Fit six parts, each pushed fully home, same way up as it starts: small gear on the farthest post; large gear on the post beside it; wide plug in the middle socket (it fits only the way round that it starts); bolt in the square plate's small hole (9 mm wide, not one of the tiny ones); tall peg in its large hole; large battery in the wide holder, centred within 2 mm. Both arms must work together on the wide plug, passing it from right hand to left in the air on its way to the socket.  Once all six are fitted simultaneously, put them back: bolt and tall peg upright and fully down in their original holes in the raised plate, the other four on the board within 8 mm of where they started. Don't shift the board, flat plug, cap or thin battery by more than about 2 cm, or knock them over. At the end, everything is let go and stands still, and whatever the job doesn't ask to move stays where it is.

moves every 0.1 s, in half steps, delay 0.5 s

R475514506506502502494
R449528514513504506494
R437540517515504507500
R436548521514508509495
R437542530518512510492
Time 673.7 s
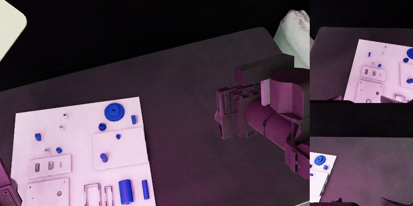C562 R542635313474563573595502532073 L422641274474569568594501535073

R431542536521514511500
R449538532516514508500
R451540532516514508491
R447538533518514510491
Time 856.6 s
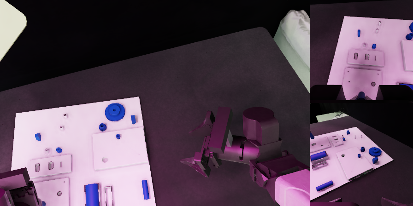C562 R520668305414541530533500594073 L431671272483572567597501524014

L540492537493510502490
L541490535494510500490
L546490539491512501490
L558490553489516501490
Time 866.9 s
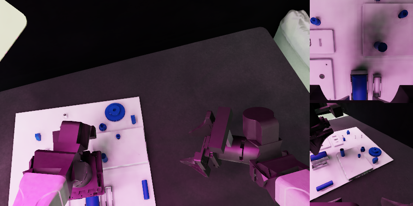C562 R520668305414541530533500594073 L460680278499599516599498515043

L502494501
L502494501
L502494501
hold
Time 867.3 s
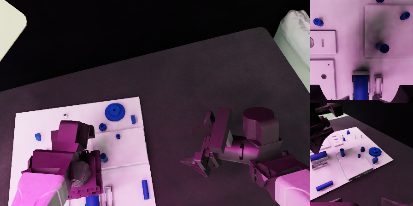C562 R520668305414541530533500594073 L459680278499599516599499516043

hold
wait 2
L501514498496502499500
L501524498494502500500
L501524498494502500500
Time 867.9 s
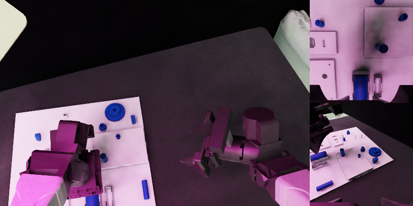C562 R520668305414541530533500594073 L459679278499598518599499516043

L501532498492502499500
L501540498489502501500
L501544498489502501500
L501540498489502501500
L500538500491502501500
L500538500491502501500
L500540500491502501500
L500540500491502501500
L500534500492502499500
L500530500494502500500
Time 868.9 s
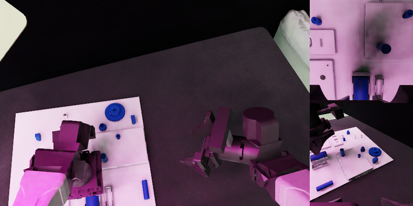C562 R520668305414541530533500594073 L459681278498599515599499516043

L500526500
L500524500
L500524500
L501524498
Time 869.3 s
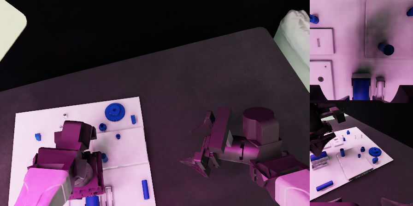C562 R520668305414541530533500594073 L459684278498599512599500516043

L501520498
L501514498
L501506498
hold
L501502496
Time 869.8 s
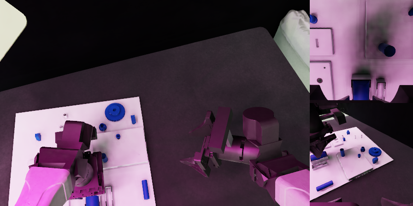C562 R520668305414541530533500594073 L459685278498599512599500516043

L501502496
L501502496
L499502496
L499502496
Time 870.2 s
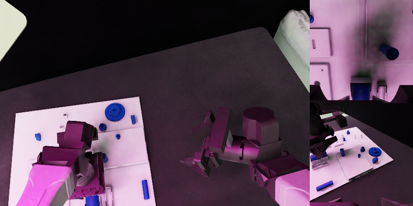C562 R520668305414541530533500594073 L459687278498599511599500516043

L499502496
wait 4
L500500500500500500460
L500500500500500500460
L500500500500500500471
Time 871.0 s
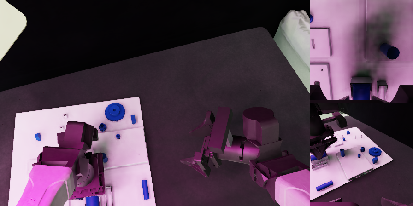C562 R520668305414541530533500594073 L459687278498599510599500515043

L500500500500500500472
L500500500500500500472
L500500500500500500472
L501488504504500499490
L502474507509500499490
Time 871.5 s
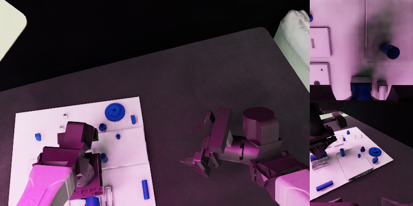C562 R520668305414541530533500594073 L459687277498599510599500515029

L501458511515500499490
L501440515522500499490
L501428517526500498490
L503424518526500498490
L502434520524500498490
L501444517522500499490
L526448517518500497490
L551446519518498496490
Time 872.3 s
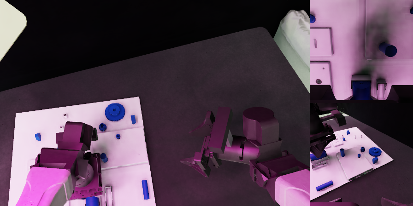C562 R520668305414541530533500594073 L459686277498599512599500515029

L575452521516496495490
L593454525515494492490
L591458524511492493490
L578488520501488496490
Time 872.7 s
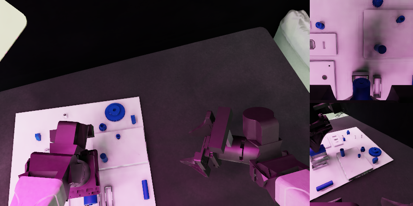C562 R520668305414541530533500594073 L460678279499598520599498515029

L563516513492488499490
L543528504489488501490
L522532497486490504490
L507524498491492503490
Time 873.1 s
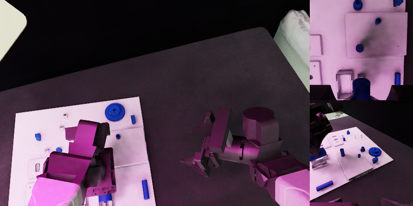C562 R520668305414541530533500594073 L471675280502597524599495513029

L503520503492492504490
L503514505495494503490
L502510507497496503490
L501506509497496503490
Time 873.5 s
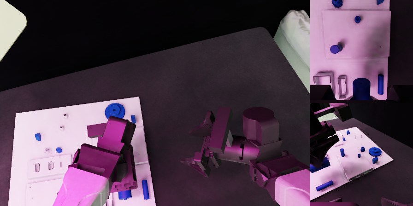C562 R520668305414541530533500594073 L481678281502598520599494515029

L501506509
L501506509499496504490
L501506509499496504490
L501508509497496503490
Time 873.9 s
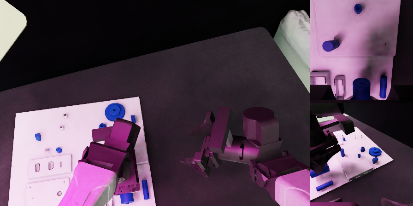C562 R520668305414541530533500594073 L482684280501599514599497517029

L501504509
L501500509
L501500509
L501500509
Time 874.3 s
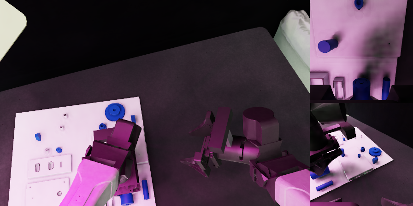C562 R520668305414541530533500594073 L481687279499599511599499517029

L503500509
L503500509
L501500509
L499500508
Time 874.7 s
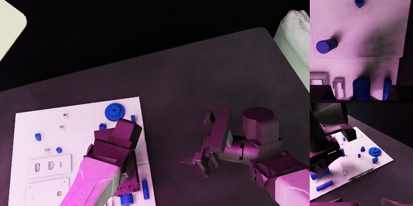C562 R520668305414541530533500594073 L481687279499600510599499517029

L499502508
L501500509
L499500508
L500502506
hold
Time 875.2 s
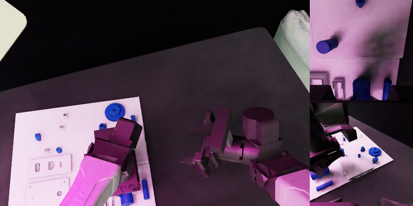C562 R520668305414541530533500594073 L481687279499600509598500518029

hold
L499500502502500501517
L500500500500500500517
L500500500500500500517
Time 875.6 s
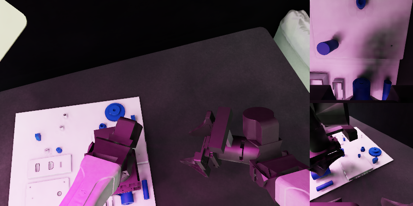C562 R520668305414541530533500594073 L481687280498600509598500519029

L500498494
L502474494503500497500
L503454497508500494500
L504436501513500494500
L505420504518500491500
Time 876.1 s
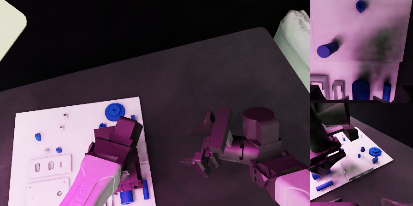C562 R520668305414541530533500594073 L481688281498599511598500519046

L506420502518500491500
L504428499517500493500
L493420496519500494500
L484410492523500495500
L456410485526498498500
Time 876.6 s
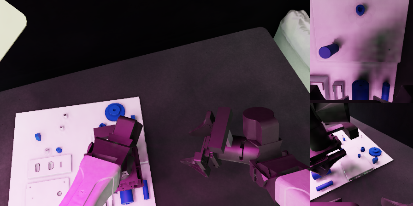C562 R520668305414541530533500594073 L482686282498599514598499519046

L433420480524496504500
L415440478521494507500
L410452480520494511500
L412456479519496513500
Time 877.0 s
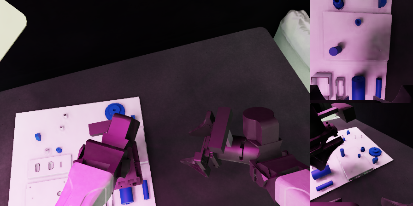C562 R520668305414541530533500594073 L482676284501597523598494519046

L414452480521498513500
L413448482523498514500
L411448481523498512500
L414452480523498514500
